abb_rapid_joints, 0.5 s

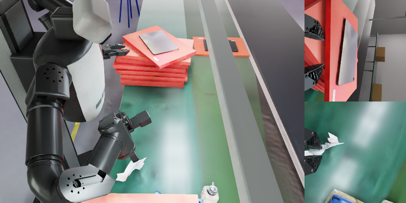R joints -62 -69 93 -146 -119 32 -71, 237 -159 130, 28 7 -96, 44 -90 6, 10. L joints 100 31 12 -135 27 -51 49, 118 485 268, 77 60 -21, 61 -79 0, 48. Camera 341 -747 1013, -4 73 -68, 100 6 0
T_ROB_R: MoveAbsJ [-61.8,-69.1,92.6,-146.2,-118.9,31.6,-70.6], vmax, fine, tool0;
T_ROB_R: g_MoveTo 10.3;
T_ROB_L: MoveAbsJ [100.1,30.7,12.5,-134.8,27.0,-51.4,48.6], vmax, fine, tool0;
T_ROB_L: g_MoveTo 48.3;

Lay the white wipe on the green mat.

T_ROB_R: MoveAbsJ [-61.4,-54.3,89.3,-140.3,-120.9,33.0,-74.4], vmax, fine, tool0;
T_ROB_R: g_MoveTo 0.0;
